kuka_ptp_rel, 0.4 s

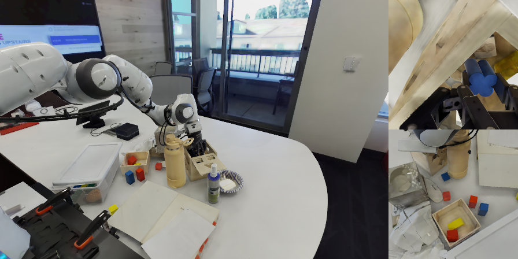R joints 3 75 -17 -60 -2 130 91, 722 -158 74, -9 -28 -96, 100 -7 -7, 38. Camera 16 -546 658, 77 46 -45, 50 -86 -2

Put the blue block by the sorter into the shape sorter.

PTP_REL {A1 -0.07, A2 0.10, A3 0.04, A4 0.23, A5 -0.04, A6 -0.11, A7 -0.01}
GRIP(0.0)
